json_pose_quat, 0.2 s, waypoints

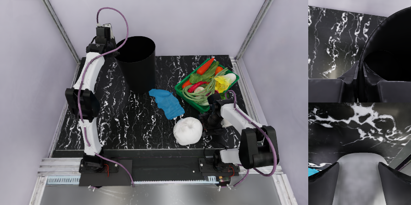R 178 -232 46, -2 8 -100, -99 -15 1, 69. L 565 240 250, 81 -1 -59, 8 -99 14, 6. Camera -183 8 936, 52 1 -86, 0 -100 -2
{"right": {"position": [0.178, -0.232, 0.046], "rotation": [0.021, -0.757, 0.652, 0.034], "gripper": 0.069}, "left": {"position": [0.565, 0.240, 0.250], "rotation": [0.042, 0.889, 0.068, 0.452], "gripper": 0.006}}

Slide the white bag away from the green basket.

{"right": {"position": [0.176, -0.220, 0.046], "rotation": [0.028, -0.746, 0.664, 0.033]}, "left": {"position": [0.592, 0.245, 0.254], "rotation": [0.028, 0.868, 0.063, 0.491], "gripper": 0.000}}
